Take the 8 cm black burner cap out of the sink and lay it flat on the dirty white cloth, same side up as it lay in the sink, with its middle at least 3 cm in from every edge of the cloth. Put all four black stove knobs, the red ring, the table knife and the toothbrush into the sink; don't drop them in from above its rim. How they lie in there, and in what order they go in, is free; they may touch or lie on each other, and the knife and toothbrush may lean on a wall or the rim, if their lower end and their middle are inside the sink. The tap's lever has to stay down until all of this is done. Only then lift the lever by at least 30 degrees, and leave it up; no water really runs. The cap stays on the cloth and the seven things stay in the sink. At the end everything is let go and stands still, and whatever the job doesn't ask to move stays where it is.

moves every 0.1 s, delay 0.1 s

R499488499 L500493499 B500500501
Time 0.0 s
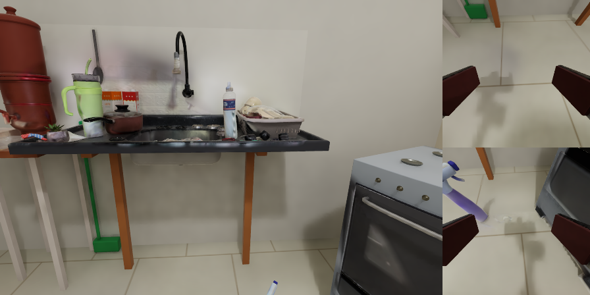C515 R602698391498566575600502501092e608662258 L396707377500565576600498501092e391664242 E500515

R500476498 L498490495
R498463497 L498483493
R497453496499500499500 L498477492
R497448496 L498475492
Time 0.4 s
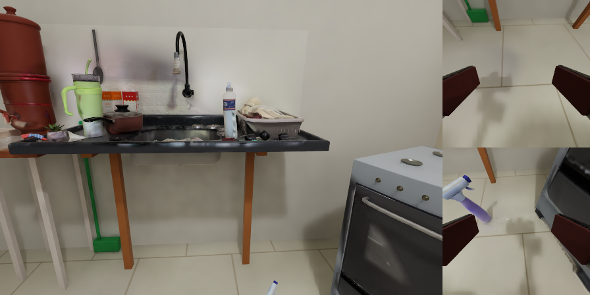C515 R600686389498566575600502501092e608661260 L396699376500565576600498501092e390664242 E500515

R497448496499500499500 L498475492
R497448497 L498475492
R497447497499500499500 L498475492
R497447497 L498474492
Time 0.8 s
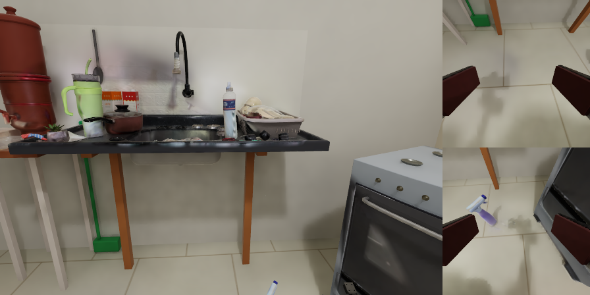C515 R598663387498568574600502501092e606659270 L396687373500565576600498501092e388664242 E500515

R497447497 L498474492
R497447496499501499500 L498475492
R497446496 L498474492
R496446497 L498474493
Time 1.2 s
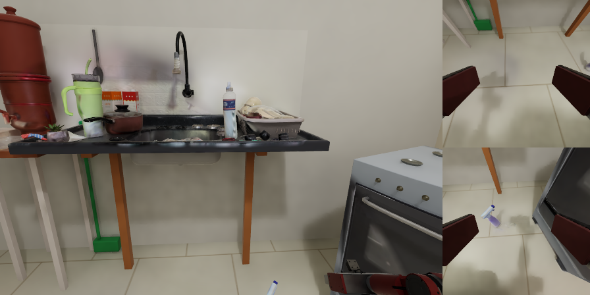C515 R595640385498569573600502501092e605652286 L395675369500565576600498501092e387663244 E500515

R496446497499500499500 L498474493
R497446496 L498474493
R497445497 L498474493
R497446496499501499500 L498474493
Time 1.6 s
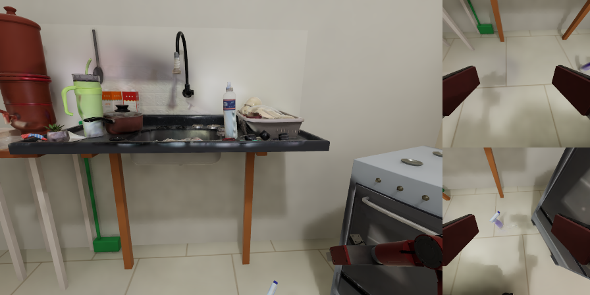C515 R593617383498569572600501501092e603639305 L395662367500565576600498501092e387663250 E500515

R497446496 L498474493
R497445497 L498473494
R498446498499500500500 L499473494
R499445498 L499473494
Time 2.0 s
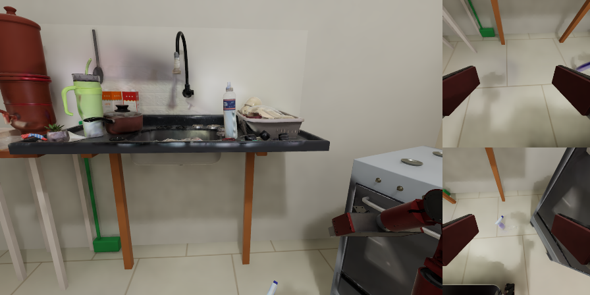C515 R591594382499570571600501501092e600620322 L395650364501565576600498501092e387661258 E500515

R500445498 L498474494
R501447499503501499500e426452508 L498473494
R501467500500501500500 L499484495
R496473498502501502500e463473497 L499484495
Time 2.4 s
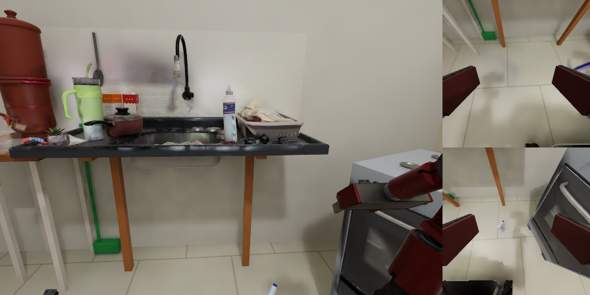C515 R590579385499569572600499502092e588606334 L394645365500565576600498501092e386662266 E500515

R501474499499501500500e480473498 L498489496
R499471500502501501500 L498484496
R502474500499500500500 L498489496
R502487499494500500500 L499497499
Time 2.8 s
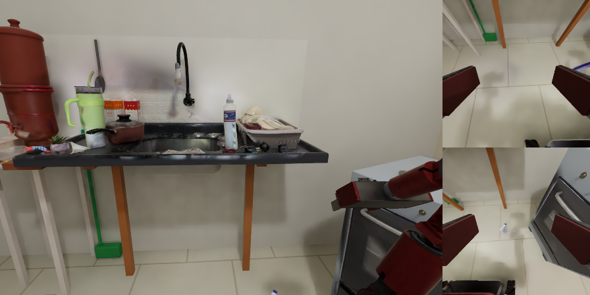C515 R594574382498568574600501502092e584602330 L399644360500565576600498501092e391660258 E500515

R502475500501501499500 L499489495
R502474500499501499500 L499489495
R502470500502500500500 L499484496
R502474500500500500500 L498488496
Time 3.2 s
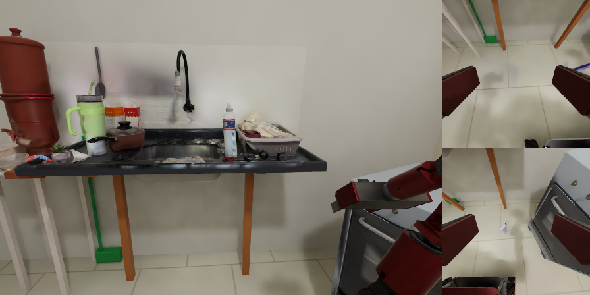C515 R595574379499568573600500500092e585601327 L400648358501565576600498500092e392660252 E500515

R502487499495501500500 L498497498
R502475500501501500500 L499489495e506480488
R502474500499500500500 L499489495
R501470500502500500500 L498484495
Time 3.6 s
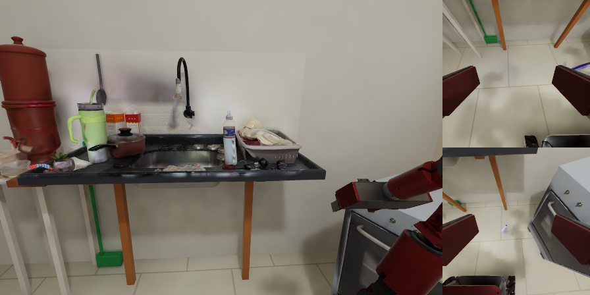C515 R589577382498568573600501502092e580603330 L394655358500565576600499501092e388663247 E500515

R502474499500501499500 L498488496
R502487499495501499500 L499496498
R502475500501500500500 L499489495
R502474500499500500500 L498489496
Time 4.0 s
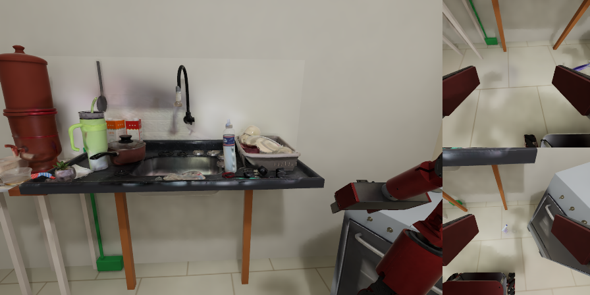C515 R592576382499569573600500502092e583602330 L397658358500565576600498501092e391662243 E500515

R502470500502501500500 L498484495
R502474500499501500500 L498489495
R502487499494500500500 L499497498
R502475500501500500500 L499488496
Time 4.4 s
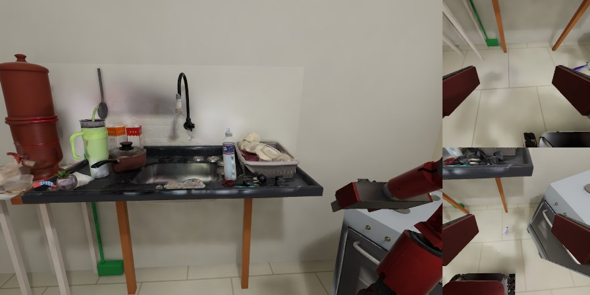C515 R588575381497569572600501503092e579601329 L393660353499564576600498502092e389661235 E500515

R502474500499501500500 L498489495
R502470500502501499500 L498484495
R502474500500501499500 L498488495
R502487499495500500500 L499497498
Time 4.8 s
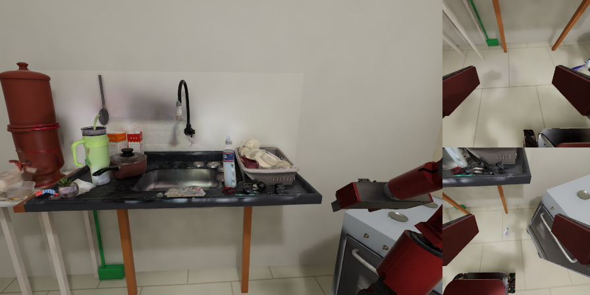C514 R592572379499568573600500501092e583599327 L397663353501565576600498501092e391659231 E500515

R502475500501500500500 L499489495
R502474500499501500500 L498489495
R502470500502501500500 L498484495
R502474500500500500500 L498488495
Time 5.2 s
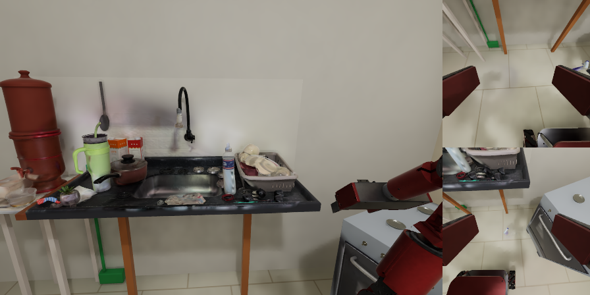C515 R591581385499568573600500501092e582608333 L396676358501565576600499500092e390668233 E500515

R501487499495500500500 L498497498
R502476500501501500500 L498489495
R502474500499501499500 L499489495
R502470500502500499500 L498484495
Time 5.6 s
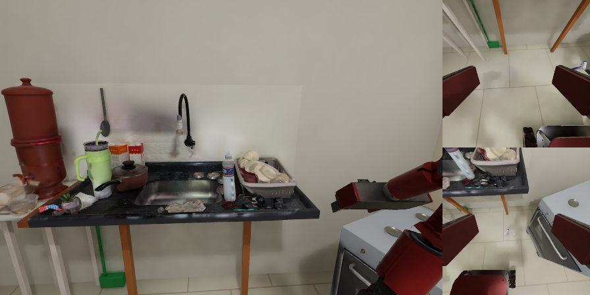C515 R590576380499569573600501500092e580602328 L394675353501565576600499500092e388662226 E500515

R502474500500500500500 L498488495
R502487499495501500500 L499497497
R502476500501501500500 L498488495
R502474500499500500500 L498488495
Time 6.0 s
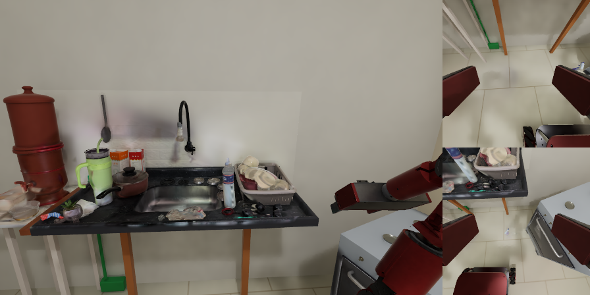C515 R590577380499569572600500501092e580603328 L394681352501565576600499500092e389662223 E500515

R502474500500500500500 L498487495
R502477499497501500500 L498491496
R502474499499501499500 L498488496
R502478500498500500500 L499491495
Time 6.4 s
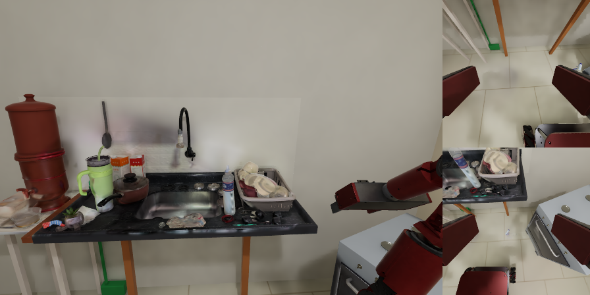C514 R590574380500569572600501499092e580601328 L394682354502565576600499498092e387659223 E500515

R502490500497500500500 L499498497
R502496500 L498501498
L498502498
L498502498
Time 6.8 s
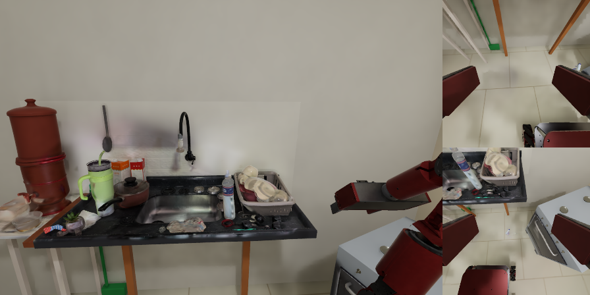C515 R589578381498570571600501501092e580603329 L394688351501565576600499500092e389662219 E500515

L499502498
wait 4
R502502500500501501500e502501500
R510508499499503502500e509507498
R520517498499505504500e519515496
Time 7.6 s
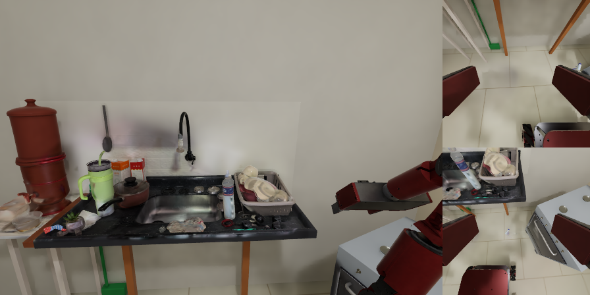C515 R591579381499570571600501500092e582605328 L393688350501565576600498501092e389661218 E500515

R530526496499508507500e528523492
R540533493498510508500e537529487
R548538488498511508500e545534481
R554541481498513509500e551538474
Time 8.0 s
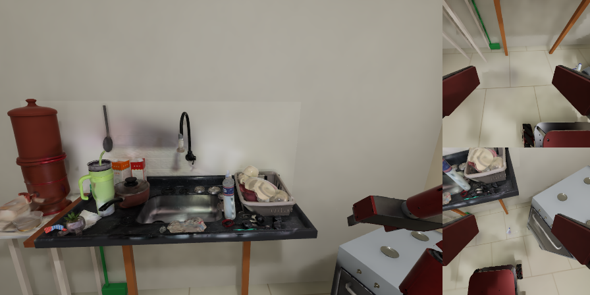C515 R608593377501572569598514485092e598617322 L393689350501565576600498501092e389661218 E500515

R559542473498515509500e557539465
R562541465498516507500e562538456
R563538457498516505500e566534447
R561532450498516504500e568527439
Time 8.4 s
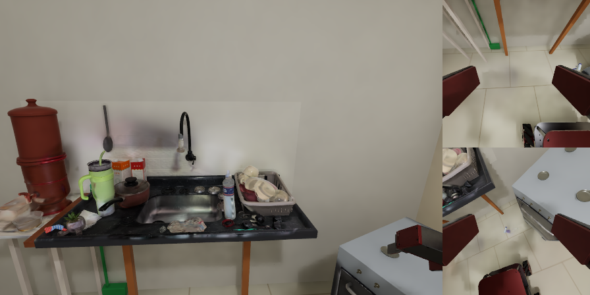C515 R633611363508575566589525462092e623631304 L393689350501565576600498501092e389661218 E500515

R557525444498516502500e568518432
R553517440498514500500e568508426
R545509439498512499500e565496425
R537502438497510497500e561484425
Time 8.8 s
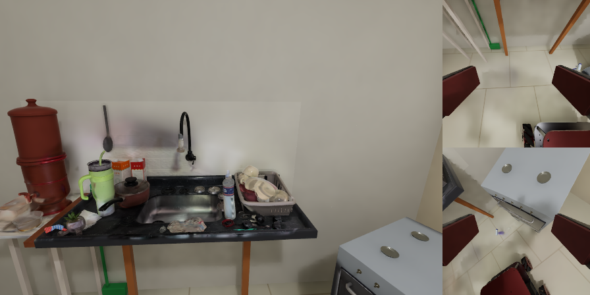C515 R653618342518576562579527444092e649636279 L393689350501565576600498501092e389661218 E500515

R529497440495508496500e557472428
R520492444494506495500e552461434
R512490448493504494500e546452441
R506489453492502494500e540446450
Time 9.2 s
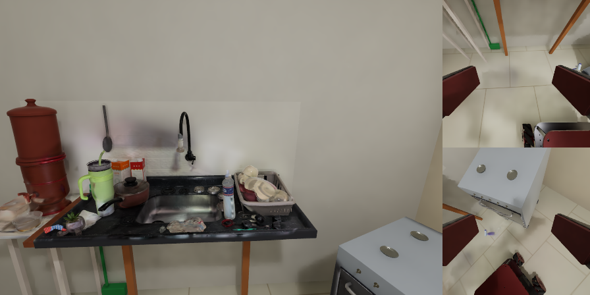C515 R664617317529579554573519434092e672624250 L393689350501565576600498501092e389661218 E500515

R501489458491501494500e533444460
R498490462490501495500e527443470
R496491466490500495500e521444478
R495492471491499495500e516450485
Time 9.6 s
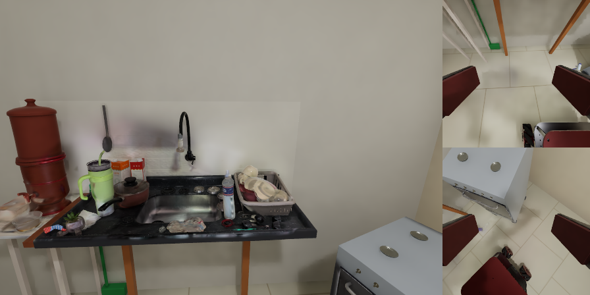C515 R664612299536583543572504430092e686601234 L393689350501565576600498501092e389661218 E500515

R495494476492499496500e511457491
R495495482494500497500e508465496
R496496487495500497500e505473499
R498497492497499498500e503484500
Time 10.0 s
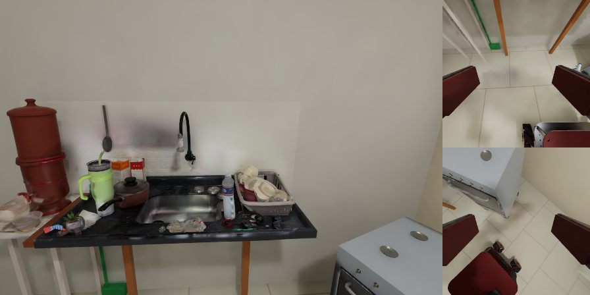C515 R662610289541585534572493431092e691585230 L393689350501565576600498501092e389661218 E500515

R500499497e500496499
hold
hold
hold
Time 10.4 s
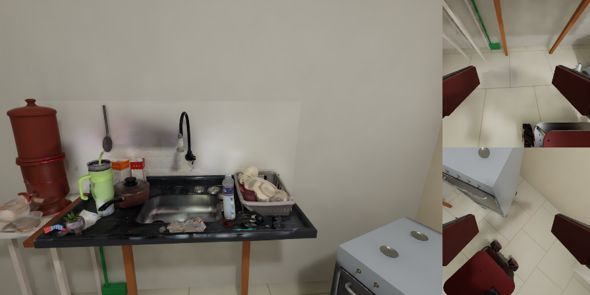C515 R662610288541585533572491431092e691582230 L393689350501565576600498501092e389661218 E500515

hold
B504503504
B508506509
B512509513
B515511515
B516511516
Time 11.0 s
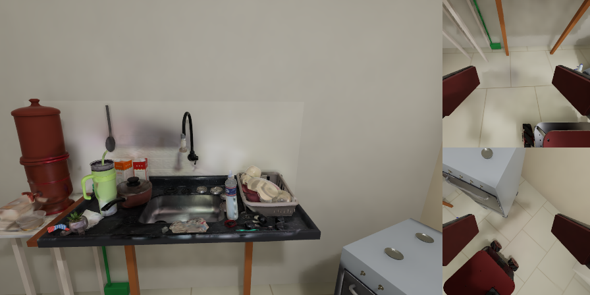C515 R661610289541585533572491432092e691582231 L393689350500565576600498501092e389661218 E500515

B516511517
B516512517
B516512517
B516512517
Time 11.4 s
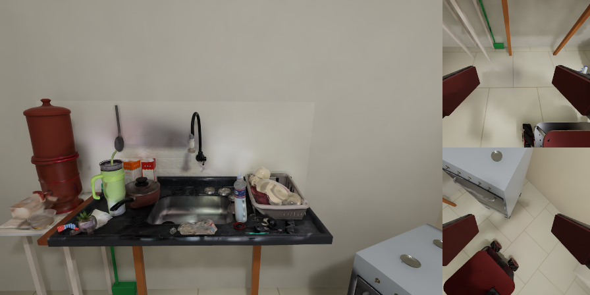C515 R666613290541585533573491433092e696585232 L396692348499565576600498502092e395665216 E500515

B516512517
B516512517
B516512517
B516512517
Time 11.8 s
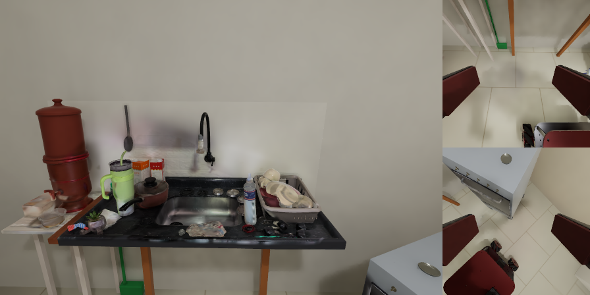C515 R668612293541585533573491433092e698584235 L398691351499565576600498502092e396663219 E500515

B516512517
B516511517
B516511517
B516511517
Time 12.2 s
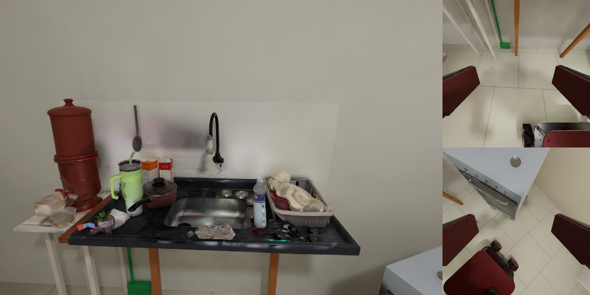C515 R665614294541585533573491432092e695586236 L396692354500565576600498501092e393665222 E500515

B516512517
B516512517
B516512517
B516512517
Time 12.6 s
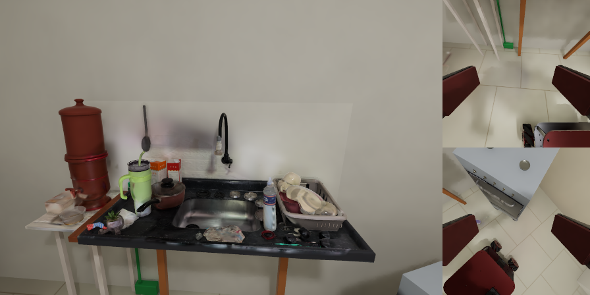C515 R665609286541585533572491432092e695581227 L396687348500565576600498501092e393660216 E500515

B516512517
B516512517
B516511517
B516511517
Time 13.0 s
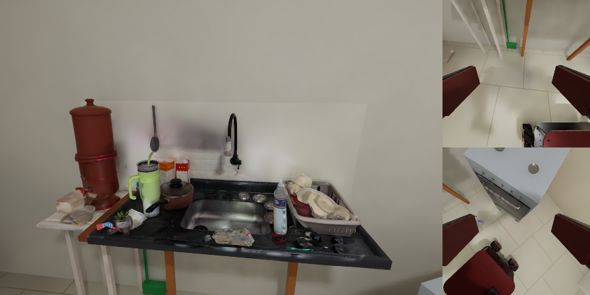C515 R664615289541585533572491432092e694587231 L396694351501565576600498501092e392667219 E500515

B516511517
B516512517
B516512517
B516512517
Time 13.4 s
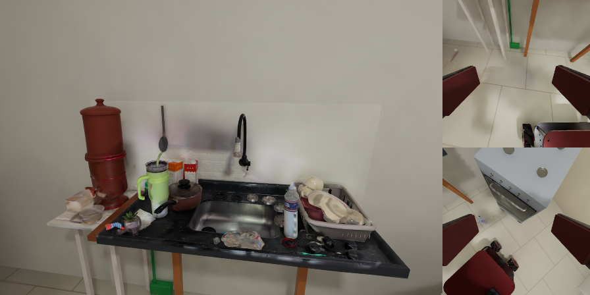C515 R664613290542585532572491431092e693585231 L396692354501565576600498500092e391665222 E500515

B516511517
B516511517
B516511517
B516512517
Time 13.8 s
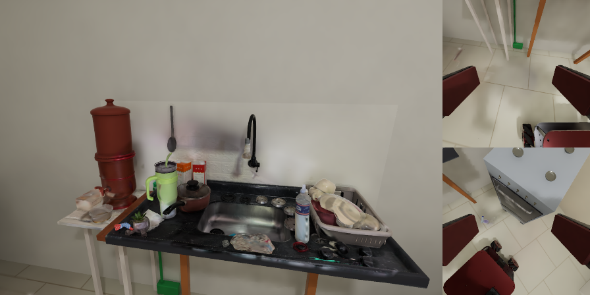C515 R663611290541585533573491432092e693583232 L394689351500565576600498501092e391662219 E500515

B516512517
B516512517
B516511517
B516511517
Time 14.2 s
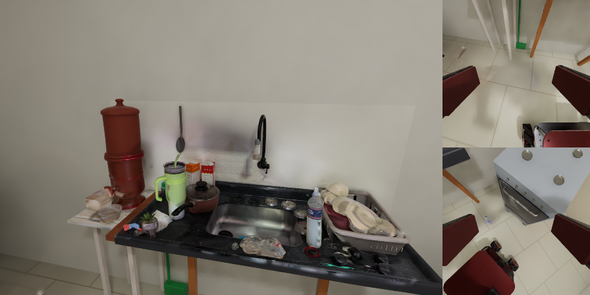C515 R664610289541585533573491432092e693583231 L395689350500565576600498501092e391662218 E500515

B516511517
B516511517
B516512517
B516512517
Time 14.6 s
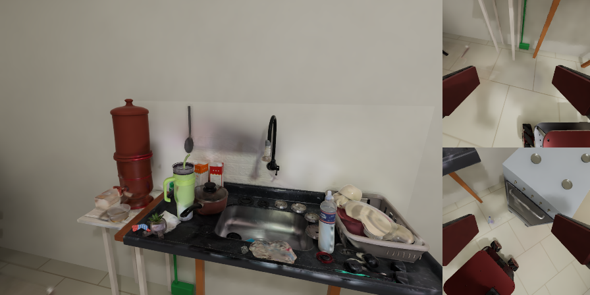C515 R664611292541585533573491433092e694583234 L394690350499565576600498502092e392663218 E500515

B516512517
B516511517
B516511517
B516511517
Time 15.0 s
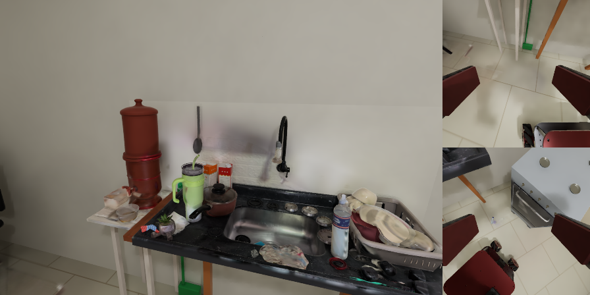C515 R662610290541585533573491432092e692583232 L393689350500565576600498501092e390662218 E500515

B516511517
B516512517
B516512516
B516512517
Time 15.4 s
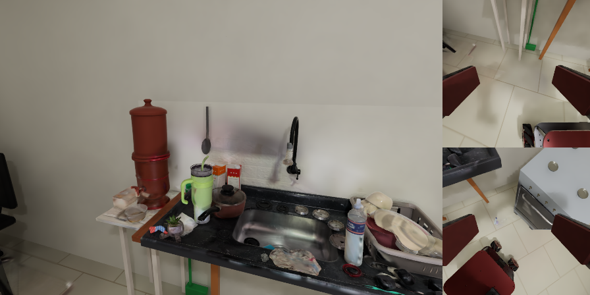C514 R667611288541585533572491432092e696584229 L398690349500565576600498501092e394663217 E500515

B516511517
B516511517
B516511517
B516511517
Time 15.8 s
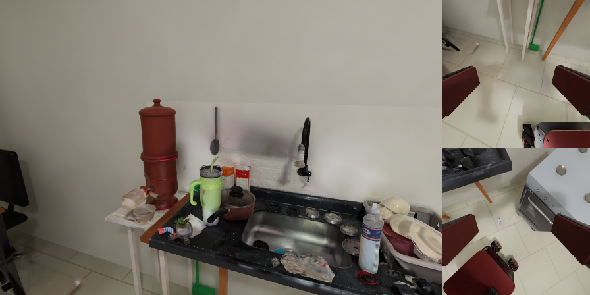C515 R661612290541585533573491432092e691584232 L392690350500565576600498502092e389663218 E500515

B516511517
B516511517
B516511517
B516511517
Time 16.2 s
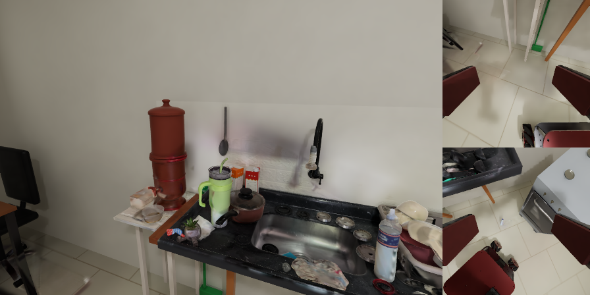C515 R662613289541585533573491432092e692585231 L393691350500565576600498501092e390664218 E500515

B516511517
B516511517
B516511517
B516512517
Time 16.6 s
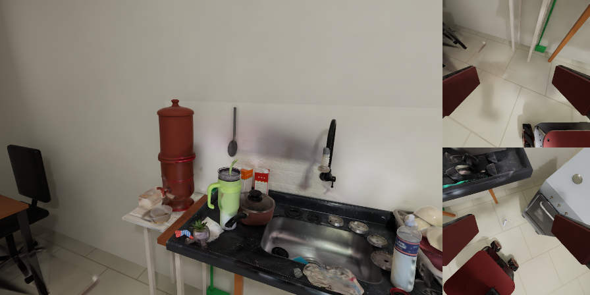C515 R661609290541585533573491432092e692582232 L392688349500565576600498502092e390661217 E500515

B516512517
B516512517
B516511517
B516511517
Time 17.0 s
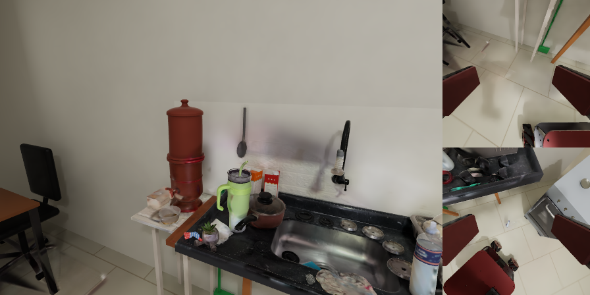C514 R663609291541585533573491432092e693581233 L393688350500565576600498502092e391661218 E500515

B516511517
B516511517
B516511517
B516511517
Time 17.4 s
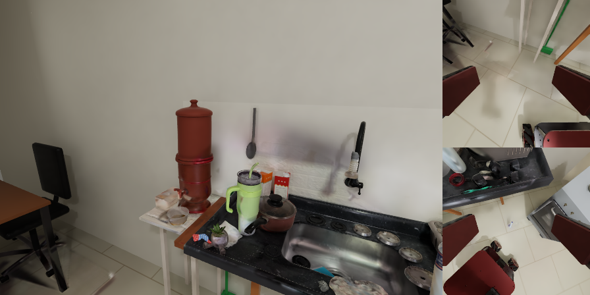C515 R662612287541585533573491432092e692584229 L394691348500565576600498501092e390663216 E500515

B516511517
B517511516
B517511516
B517511517
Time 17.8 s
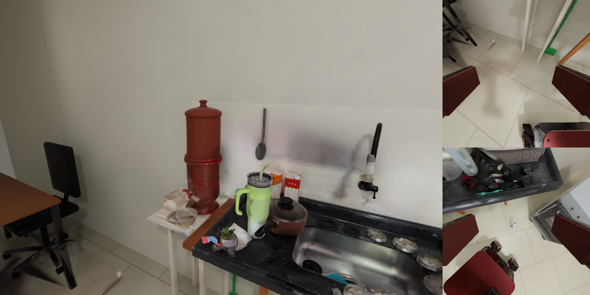C516 R663612288541585533573491432092e692584230 L394691349500565576600498501092e390663217 E500515

B516511517
B516511517
B516511517
B516511517
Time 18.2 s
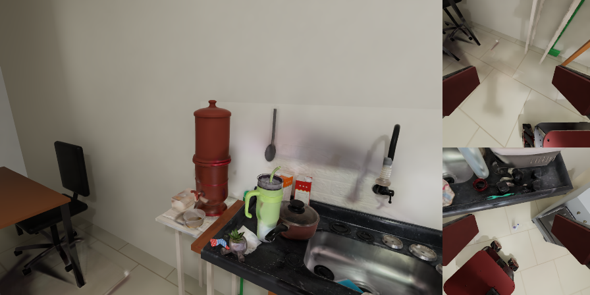C514 R663611290541585533573491432092e693583231 L394689350500565576600498501092e391662218 E500515

B516511517
B516511517
B516511517
B516511517
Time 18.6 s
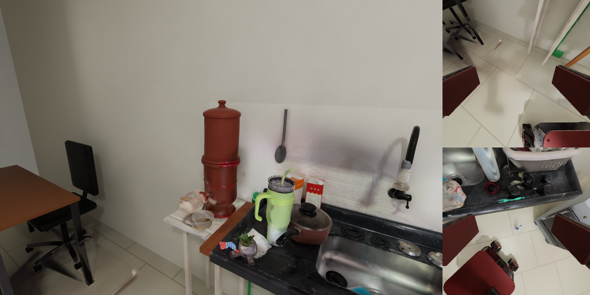C515 R664610293541585533573491432092e694582235 L395689352500565576600498502092e392662220 E500515

B516511517
B516511517
B516511517
B516511517
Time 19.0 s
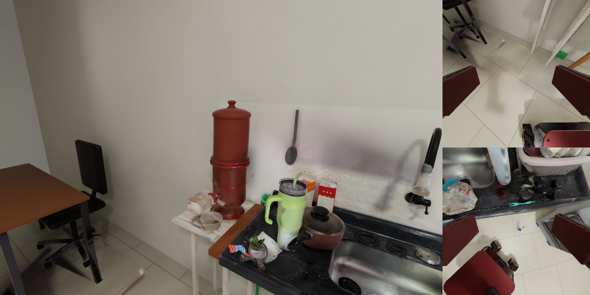C515 R664611294540585534575491434092e695583237 L393690347498565576600498504092e394663215 E500515

B516511517
B516511517
B516510517
B516510517
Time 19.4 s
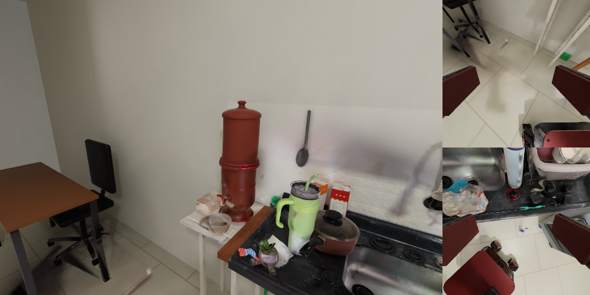C515 R657611286542585533572491431092e686583228 L388690350501565576600498500092e384663218 E500515

B516510517
B516511517
B516511517
B516511517
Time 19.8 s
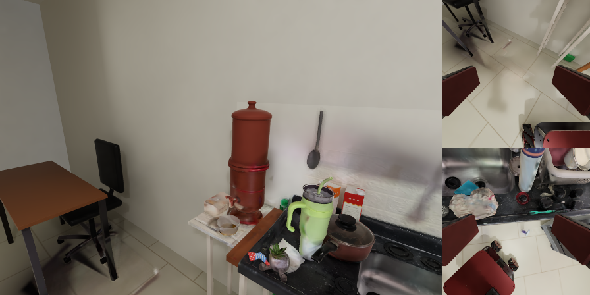C515 R666612288541585533573491432092e696585230 L397691348500565576600498501092e394664216 E500515

B516511517
B513508512
B509505508
B505502504
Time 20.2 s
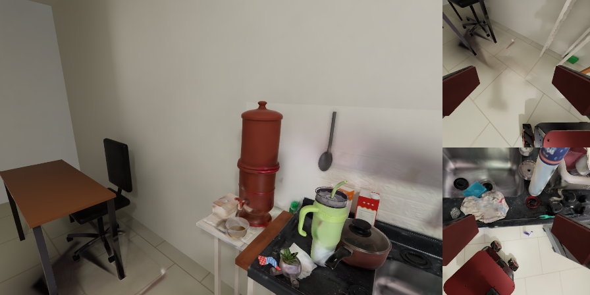C514 R663608288541585533572491431092e692581229 L394687350501565576600498501092e390660218 E500515

hold
hold
hold
hold
E156610
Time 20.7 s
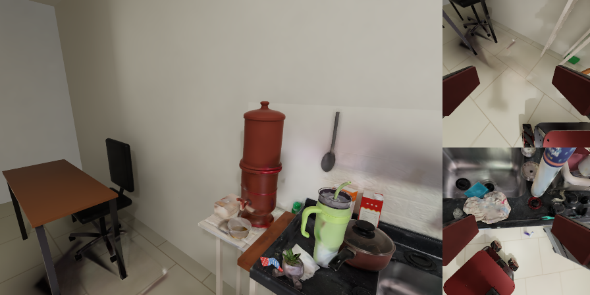C514 R663608287542585533572491431092e692581229 L395687350501565576600498500092e390660218 E495518

E156610
E202564
E272515
E344501
